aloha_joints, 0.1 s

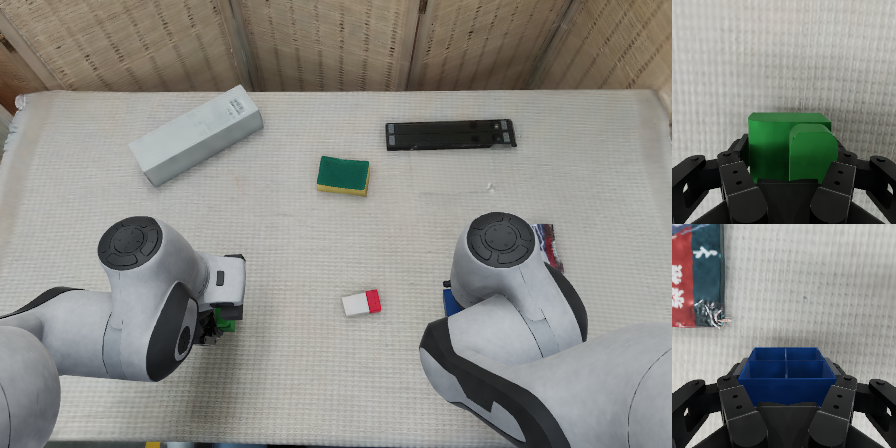R joints 7 5 -3 -152 -20 155 64, 416 -227 65, 0 -15 -99, -100 -6 1, 60. L joints 18 5 -23 -154 0 158 39, 410 206 60, -1 -4 -100, -100 -3 1, 59. Camera 234 -12 857, 39 2 -92, 1 -100 -2
[0.311, 0.088, -0.394, -2.684, -0.004, 2.760, 0.673, 0.70, 0.128, 0.087, -0.049, -2.652, -0.348, 2.700, 1.123, 0.70]

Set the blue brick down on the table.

[0.268, 0.215, -0.336, -2.657, 0.128, 2.865, 0.563, 0.23, 0.130, 0.170, -0.070, -2.640, -0.399, 2.773, 1.182, 0.24]
